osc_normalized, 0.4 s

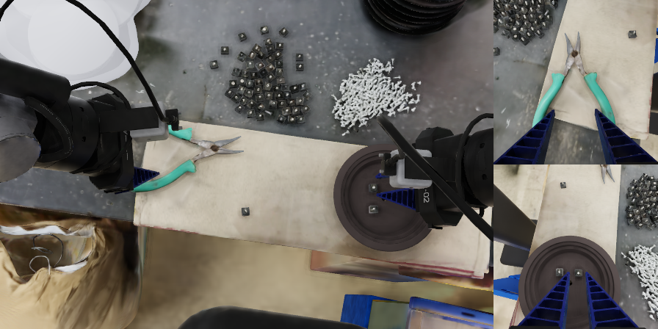R 325 -187 56, -8 57 -82, 99 14 0, 23. L 333 130 17, 14 -56 -82, -97 -24 0, 57. Camera 158 28 875, 20 -4 -98, 13 -99 6

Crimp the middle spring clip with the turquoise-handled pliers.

[-0.175, 0.440, 0.008, 0.000, 0.006, 0.057, 0.53, 0.000, 0.000, 0.000, 0.000, 0.000, 0.000, -0.11]
